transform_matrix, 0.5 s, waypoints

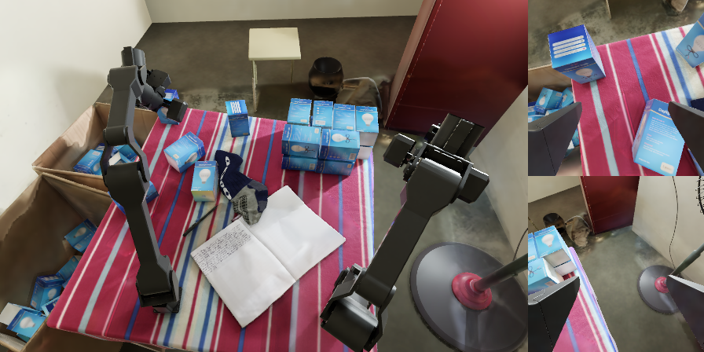R 225 -393 293, 62 -45 -64, -59 -81 -1, 86. L 530 293 170, 50 -10 -86, -37 -92 -10, 86. Camera -195 -42 857, 57 3 -82, 1 -100 -3
right matrix: 0.512 -0.591 0.623 0.225 -0.383 -0.806 -0.450 -0.393 0.769 -0.008 -0.640 0.293; gripper: 0.086
left matrix: 0.786 -0.365 0.499 0.530 -0.367 -0.925 -0.099 0.293 0.497 -0.105 -0.861 0.170; gripper: 0.086

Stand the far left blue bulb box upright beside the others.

left matrix: 0.731 -0.672 0.118 0.485 -0.666 -0.740 -0.094 0.236 0.151 -0.010 -0.988 0.093
